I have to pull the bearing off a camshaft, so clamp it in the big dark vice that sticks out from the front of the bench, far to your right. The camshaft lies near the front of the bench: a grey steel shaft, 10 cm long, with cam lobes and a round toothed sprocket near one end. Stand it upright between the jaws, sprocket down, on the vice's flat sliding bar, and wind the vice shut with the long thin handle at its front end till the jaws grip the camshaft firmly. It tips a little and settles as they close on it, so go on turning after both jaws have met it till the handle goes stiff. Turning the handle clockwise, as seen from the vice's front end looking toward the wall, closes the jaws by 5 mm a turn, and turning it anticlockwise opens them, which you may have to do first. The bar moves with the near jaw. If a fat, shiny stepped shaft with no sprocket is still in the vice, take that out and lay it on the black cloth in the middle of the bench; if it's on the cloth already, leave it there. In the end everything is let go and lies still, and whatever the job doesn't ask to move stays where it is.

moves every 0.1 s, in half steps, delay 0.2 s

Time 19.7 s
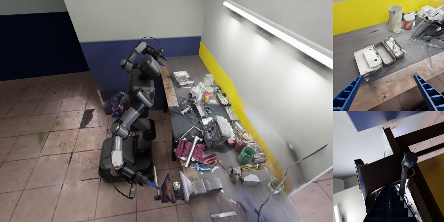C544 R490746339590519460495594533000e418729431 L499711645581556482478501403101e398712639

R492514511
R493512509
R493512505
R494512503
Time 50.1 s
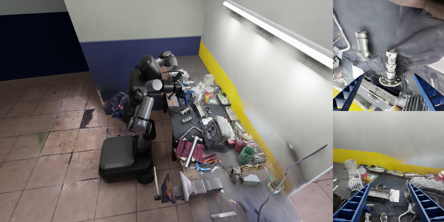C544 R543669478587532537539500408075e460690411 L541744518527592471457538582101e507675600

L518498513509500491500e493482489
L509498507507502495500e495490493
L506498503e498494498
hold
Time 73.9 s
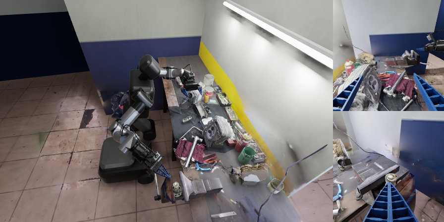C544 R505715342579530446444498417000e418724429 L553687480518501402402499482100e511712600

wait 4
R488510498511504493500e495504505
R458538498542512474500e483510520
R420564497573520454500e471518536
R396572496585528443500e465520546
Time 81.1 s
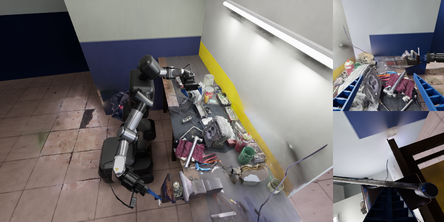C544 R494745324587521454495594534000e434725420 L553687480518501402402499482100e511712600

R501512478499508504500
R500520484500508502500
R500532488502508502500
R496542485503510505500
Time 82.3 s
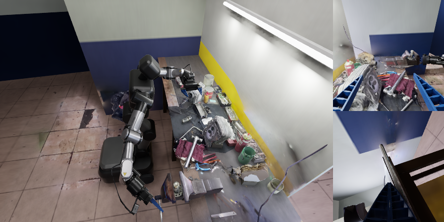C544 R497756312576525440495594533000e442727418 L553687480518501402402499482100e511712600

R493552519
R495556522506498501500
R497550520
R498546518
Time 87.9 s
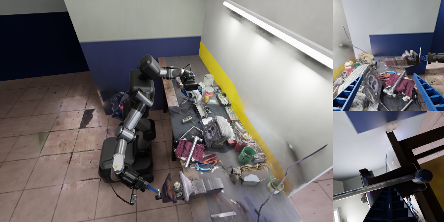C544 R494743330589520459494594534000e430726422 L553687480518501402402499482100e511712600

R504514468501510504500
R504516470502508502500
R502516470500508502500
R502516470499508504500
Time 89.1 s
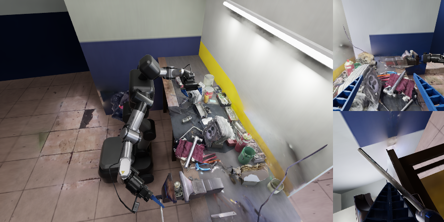C544 R498750316581523446495594533000e440725418 L553687480518501402402499482100e511712600

R497542490501510504500
R495536495502506502500
R493538505
R494542511
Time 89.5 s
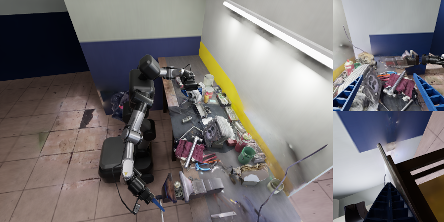C544 R498755313577525441495594533000e442727418 L553687480518501402402499482100e511712600

R496544516
R496548518
R496548518
R496546518
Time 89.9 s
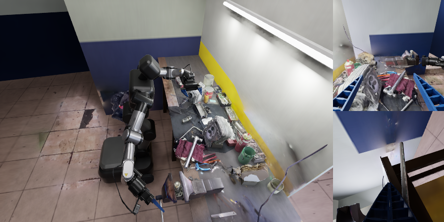C544 R497761314576525440494595532000e443729419 L553687480518501402402499482100e511712600

R496546518
R496548518
R498538516
R499530524504496499500
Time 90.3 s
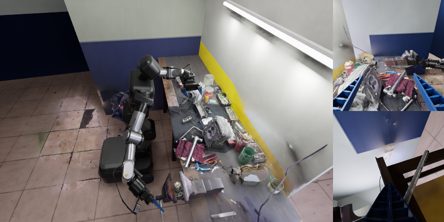C544 R497766315576525440494595532000e443731420 L553687480518501402402499482100e511712600

R498526532505492497500
R497526538505490497500
R497526536504490499500
R498526540502490498500
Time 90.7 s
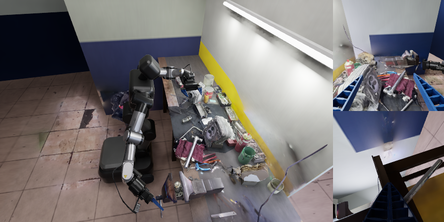C544 R496770319578524442495594533000e443733421 L553687480518501402402499482100e511712600

R500500500500500500500
R500500500
R504490488
hold
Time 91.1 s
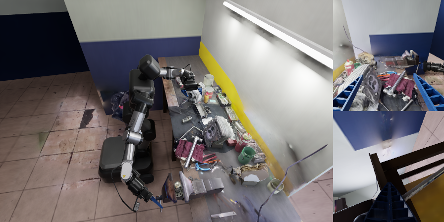C544 R495770320578524443495594533000e442734422 L553687480518501402402499482100e511712600

Re516486488
Re509490493
Re509490493
Re507490493
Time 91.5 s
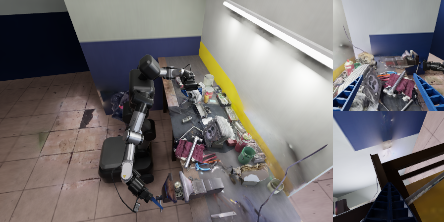C544 R495770320579525443495594533000e443733421 L553687480518501402402499482100e511712600

Re507490493
Re509490493
R501506510500496498500e507494495
R501510522501492496500e505496497
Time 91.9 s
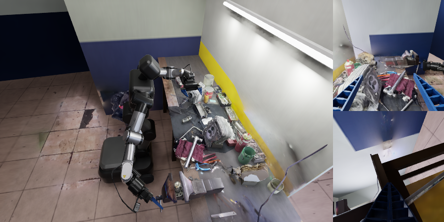C544 R495771320579525443494594533000e443733421 L553687480518501402402499482100e511712600

R500516526503492496500
R502516527502492498500
R504518531502490498500
R503522537503490496500
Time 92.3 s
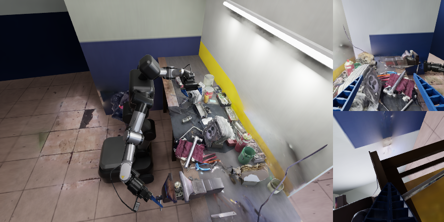C544 R495772323581523446495594533000e443733421 L553687480518501402402499482100e511712600

R505518525505494497500
R502508527503494496500
R502502533503492496500
R499498538503490496500
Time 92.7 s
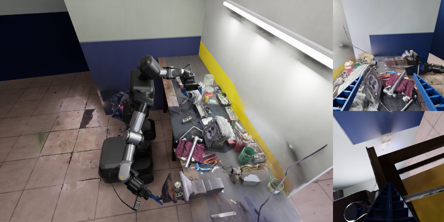C544 R495774327584522450495594533000e442734421 L553687480518501402402499482100e511712600

R499496538502490498500
R499496536500490498500
R499496538500490498500
R500496540503490496500
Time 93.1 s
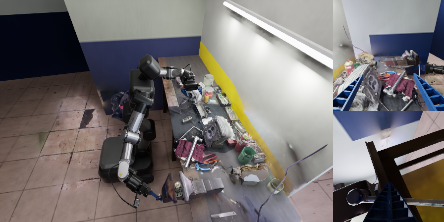C544 R494772332586521454495594534000e437737425 L553687480518501402402499482100e511712600

R500494542501488496500
R503496535501490496500
R504488527500494498500
R505478523
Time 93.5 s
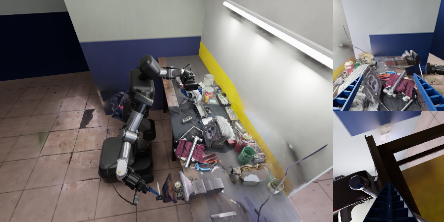C544 R492771338589520458494594534000e432739429 L553687480518501402402499482100e511712600

R505474523
R505472523
R503472523
R503472523
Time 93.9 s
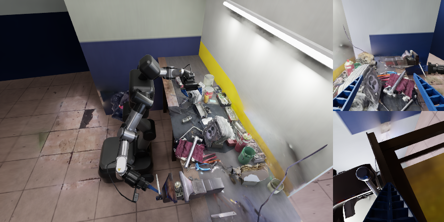C544 R492767340589520459494594534000e428740432 L553687480518501402402499482100e511712600

R503470521
R505470521
R506476517
R505476509
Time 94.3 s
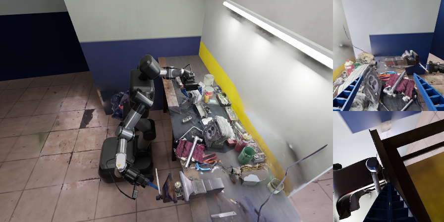C544 R491761343589521459494594534000e424740435 L553687480518501402402499482100e511712600

R506472501
R506466497
R507460493
R507456491
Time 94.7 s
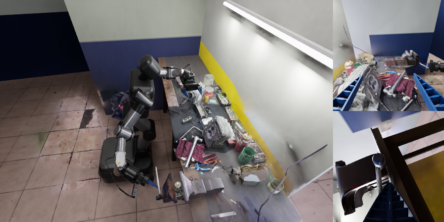C544 R491758344589521460494593535000e422739436 L553687480518501402402499482100e511712600

R505456491
R505456491
R505456491
R505466493
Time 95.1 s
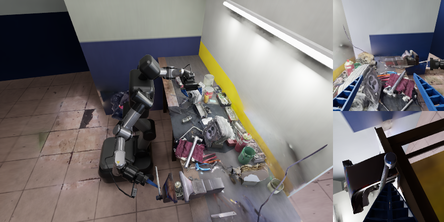C544 R491753342589521460493593535000e421736434 L553687480518501402402499482100e511712600

R506470485
R507476477
R508474471
R508478471
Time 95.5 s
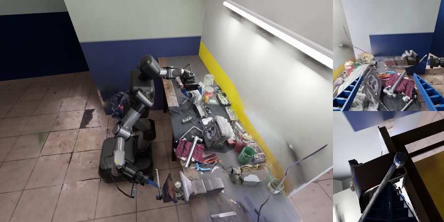C544 R492748340589521461493594534000e422733431 L553687480518501402402499482100e511712600

R508478471
R508478469
R506480469
R504482468
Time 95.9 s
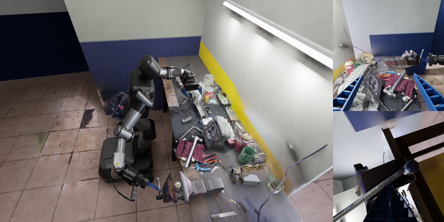C544 R494745335590521461493594534000e426730426 L553687480518501402402499482100e511712600

R501488478
R503496478500504498500
R504506474500506500500
R504510470500508502500
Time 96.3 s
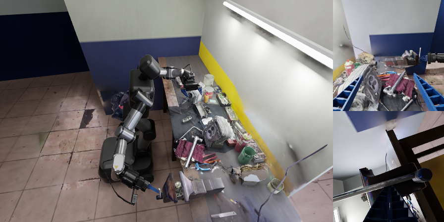C544 R495743331590520461494594534000e430726422 L553687480518501402402499482100e511712600

R504512468502508502500
R504514470502508502500
R504514470500508502500
R504516470500508502500
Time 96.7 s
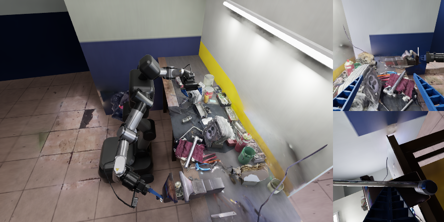C544 R496744325588521457495594534000e436723419 L553687480518501402402499482100e511712600

R504516468502508502500
R501514478502506502500
R502520484502508502500e508506501
R500530486499510504500e497520508
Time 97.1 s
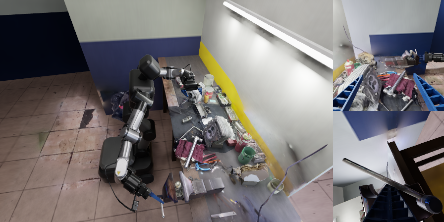C544 R497746319586522453495594534000e441721416 L553687480518501402402499482100e511712600

R497538490501510504500
R493546489503510505500
R495546489503508505500
R495546489504510503500
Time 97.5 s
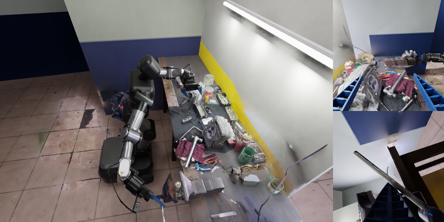C544 R499749316583522448495594533000e442723416 L553687480518501402402499482100e511712600

R500540488501510504500
R501540492502508502500
R497538495504506503500
R494538503
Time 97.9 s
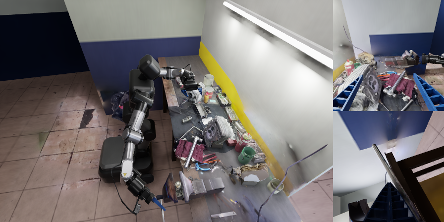C544 R499755313579524443495594532000e444725417 L553687480518501402402499482100e511712600

R495540509
R494546515
R494552517
R494550517
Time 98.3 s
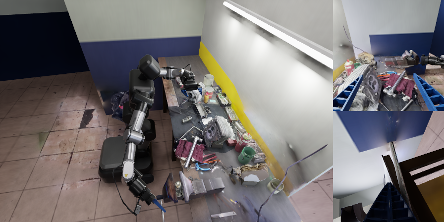C544 R499758313577524441495594533000e445726417 L553687480518501402402499482100e511712600

R494550517
R496548518
R498546518
R498536516
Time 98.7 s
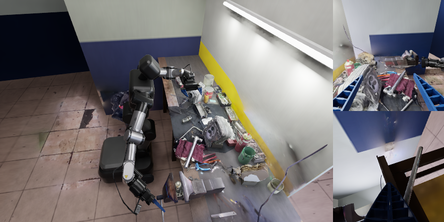C544 R498764315577525441495594533000e445729418 L553687480518501402402499482100e511712600

R499532522504498499500
R498532528502494498500
R497536534502492498500
R498532530505494497500
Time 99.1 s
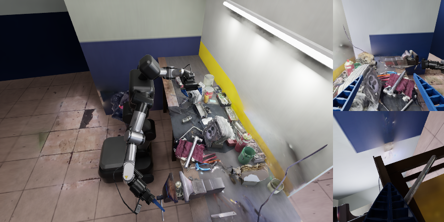C544 R498769317578524442495594533000e445731419 L553687480518501402402499482100e511712600

R500530532505494497500
R499534534505494497500
R499534536503492496500
R500526528502494498500
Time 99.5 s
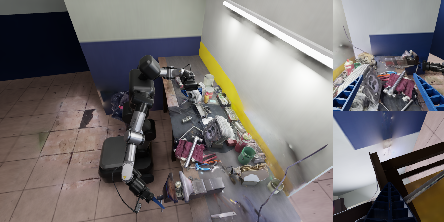C544 R497773322580524445495594533000e445733420 L553687480518501402402499482100e511712600

R502516527505492497500
R501510535503488496500e498502502
R502506533503490494500e493508507
R503502535501488496500e488512511
